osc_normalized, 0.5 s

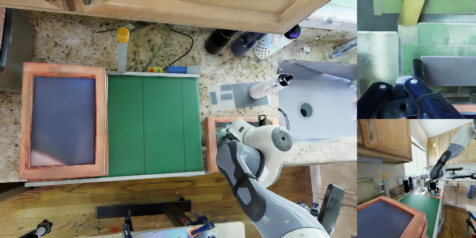R 464 -223 40, -1 1 -100, -100 0 1, 53. Camera 452 199 934, 13 -25 -96, -4 -97 24

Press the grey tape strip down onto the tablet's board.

[-0.001, 0.003, 0.000, -0.002, -0.003, 0.000, -0.67]
